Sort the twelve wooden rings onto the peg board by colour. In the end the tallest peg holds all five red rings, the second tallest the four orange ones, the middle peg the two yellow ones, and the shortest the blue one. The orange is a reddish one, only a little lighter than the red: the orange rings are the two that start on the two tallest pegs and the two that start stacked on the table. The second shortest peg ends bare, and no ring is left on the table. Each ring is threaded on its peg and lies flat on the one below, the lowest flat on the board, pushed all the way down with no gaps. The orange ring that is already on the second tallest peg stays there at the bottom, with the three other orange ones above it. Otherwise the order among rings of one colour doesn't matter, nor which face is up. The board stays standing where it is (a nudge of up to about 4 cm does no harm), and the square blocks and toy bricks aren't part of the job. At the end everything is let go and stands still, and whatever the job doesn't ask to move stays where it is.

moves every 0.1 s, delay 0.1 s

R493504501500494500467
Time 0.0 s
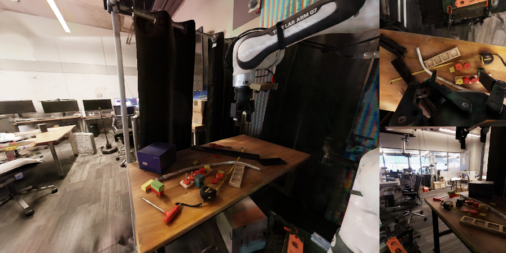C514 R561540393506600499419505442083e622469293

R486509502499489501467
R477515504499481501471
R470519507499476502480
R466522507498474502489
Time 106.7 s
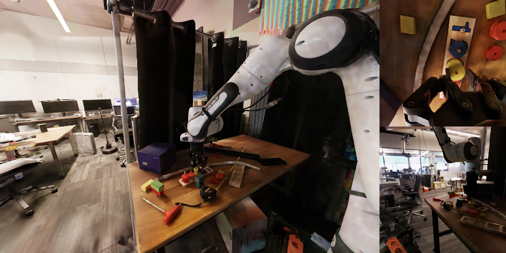C514 R507606408500600500566499425036e580478337

R500504501
R499502501
hold
R499499502
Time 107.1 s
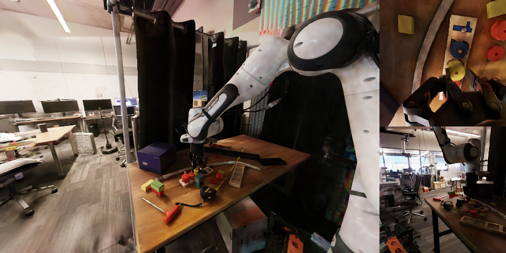C514 R507607408501600499566499425036e580479337

R499498502
R499498502
R499498502
R499498502
R499498501
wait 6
R500504500
R499508500
R499511500
R498513501
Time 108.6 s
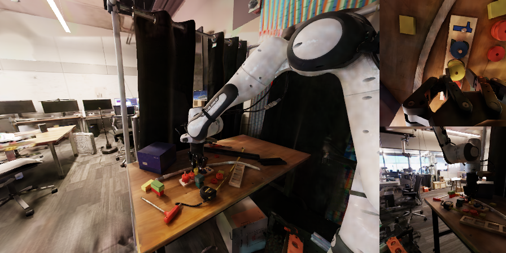C514 R507607408501600499566499425036e580479337

R498511501
R497508502
R497505502
R497503502
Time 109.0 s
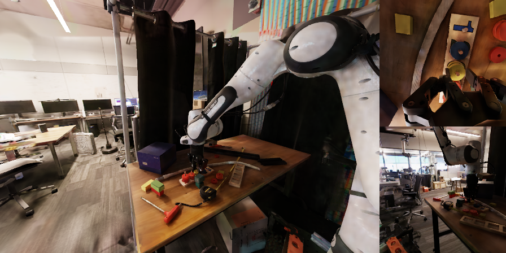C514 R507610408501600499566498425036e579480338

R498502502
R498502501
R498502501
R499502501
hold
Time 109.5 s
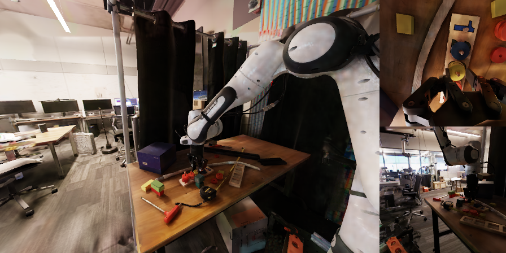C514 R507610408501600499566499425036e579480339

hold
hold
hold
R500500499500499500516
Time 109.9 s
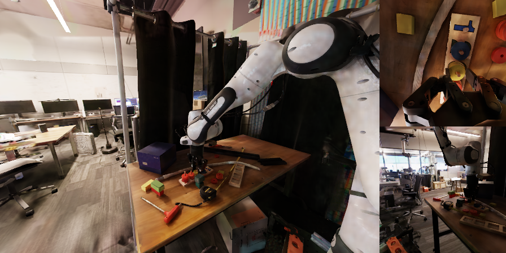C514 R507610409501600499566499425036e579480339

R500499499500499500516
R500499499500499500516
R500499499500500500510
R502491498
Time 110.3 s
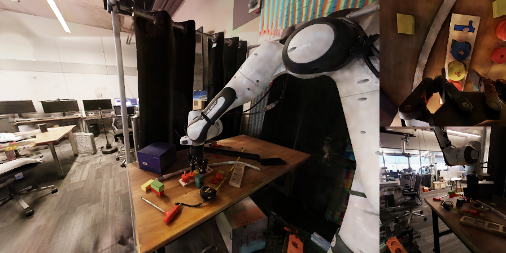C514 R507610409501600500566499425052e579480339

R504484497
R514482505
R524482511
R531490514
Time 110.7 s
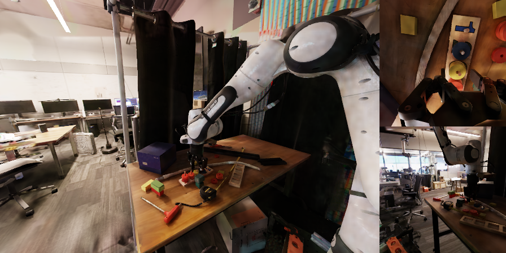C514 R507608411500600501565501424052e580480338

R535498513
R528506505
R519510498
R510513494
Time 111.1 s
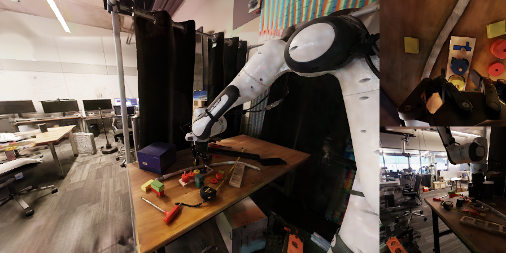C514 R515608416501600501565500424052e581479339

R505515494
R503513496
R502509497
R501506498
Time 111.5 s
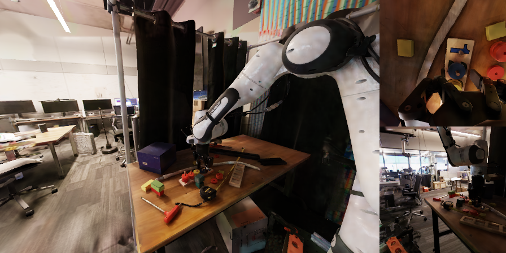C514 R515612415501600500565499424052e581480340

R501503499
R500502499
hold
hold
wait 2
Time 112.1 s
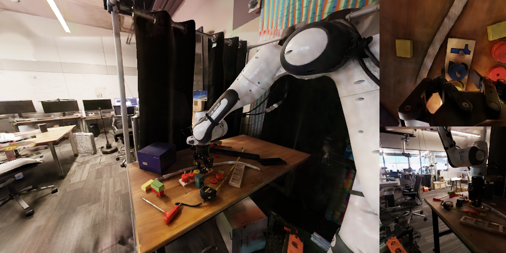C514 R515612415501600500565499424052e580480341

hold
hold
hold
hold
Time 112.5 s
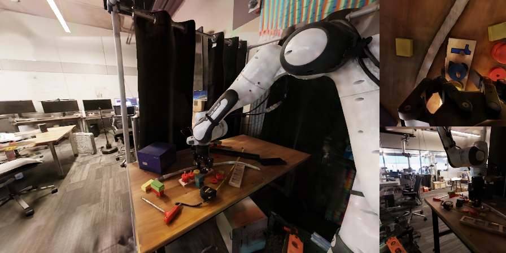C514 R515613415501600500566499425052e580480341

R500500500500501501460
R500500500500501501460
R500500499500501501460
R501500499499501501461
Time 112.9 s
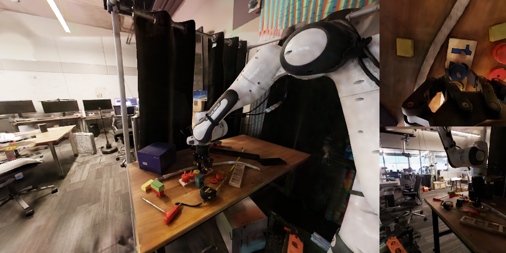C514 R515613415501600500566500425036e580480341

R500500499499501501464
R500500499499501500464
R500500499500500500464
hold
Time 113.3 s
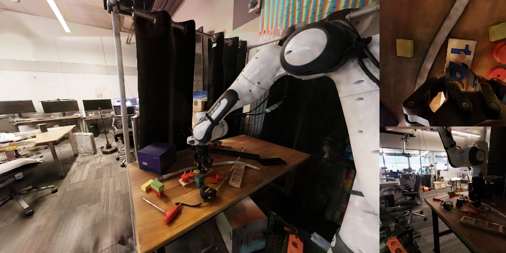C514 R515612415500600500566500425036e581480341

R501497497
R502494496
R503488496
R503482496
R503475496
R503470496
R511474501
R519480505
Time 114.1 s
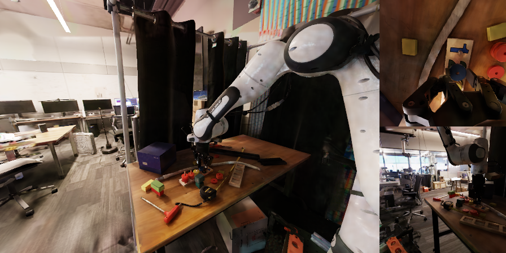C514 R515607416499600501566502425036e582479339

R525491510
R528500511
R523505508
R516508505
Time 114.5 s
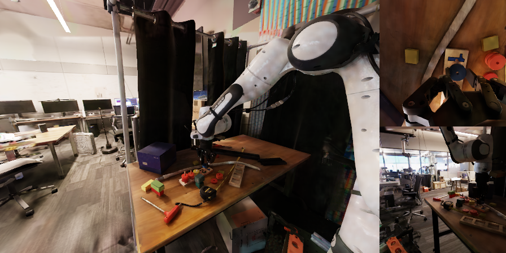C514 R522607420499600501565501424036e584478339

R508506502
R503505501
R500503501
R500502502
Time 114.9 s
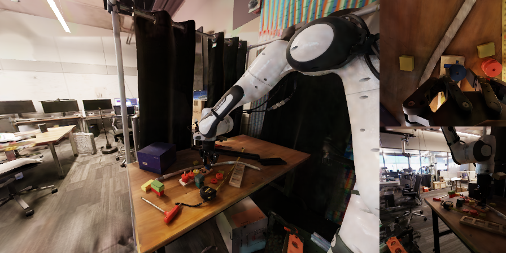C514 R524609420500600500566500424036e585478340

R500501503
R499500503
R499500503
R499499503
R499499503
R499499502
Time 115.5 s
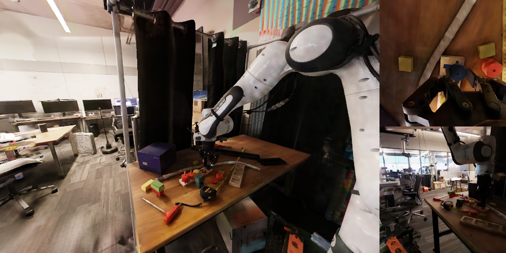C514 R524609420500600500566500425036e585479340

R499499502
R498499501
R498499501
R498499501
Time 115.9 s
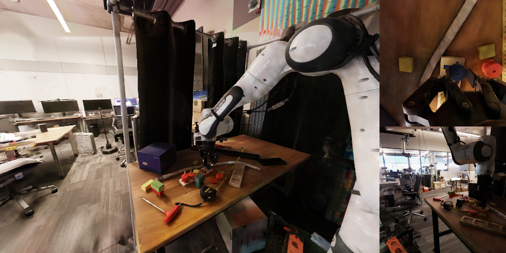C514 R524609420500600500566500425036e584479340

hold
hold
hold
hold
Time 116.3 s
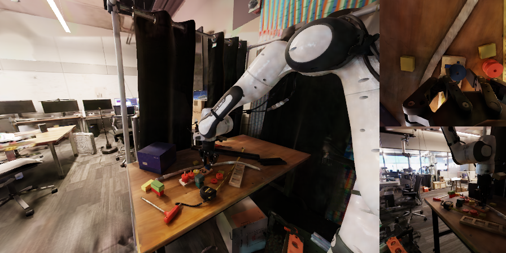C514 R524609421500600500566500425036e584479340

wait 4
R499500502
R498500504
R498501504
R499502503
R501502501
hold
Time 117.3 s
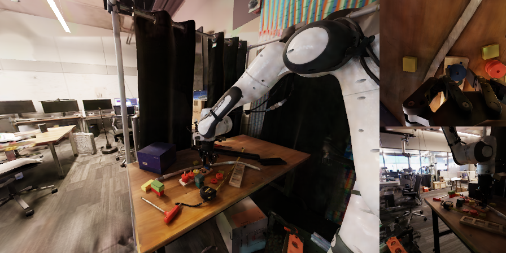C514 R523609422500600500566500425036e584479341

R501501500
hold
hold
R501501499
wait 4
R501501499
hold
R501502499
R501502499
R501503500
R500503500
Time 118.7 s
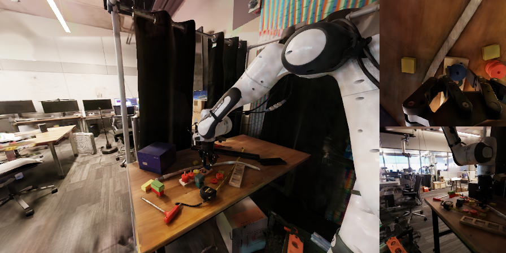C514 R523611421500600500566500425036e583480342

R500502501
hold
hold
hold
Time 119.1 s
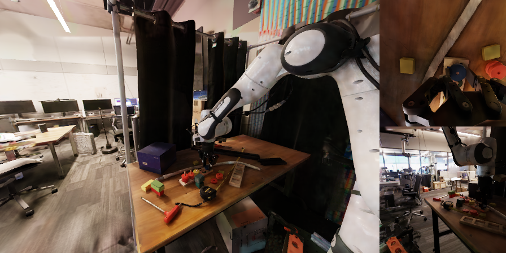C514 R523611421501600499566499425036e583480342

hold
R500503501
R499505501
R499505501
R499504501
R499502502
R499501502
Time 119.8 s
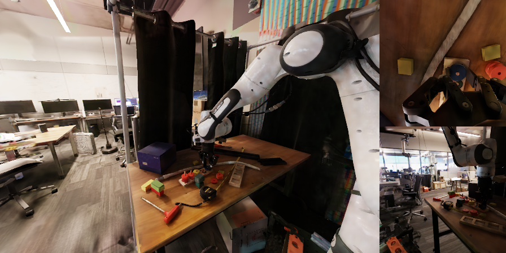C514 R524612421501600499566498425036e583480342

R498501502
R498501502
R498501502
R499501502
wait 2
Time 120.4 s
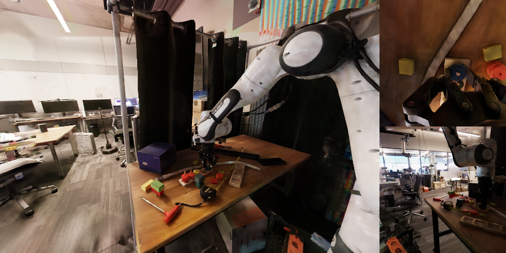C514 R523612422500600500566499425036e583480343

hold
hold
hold
hold
R500500499500500500514
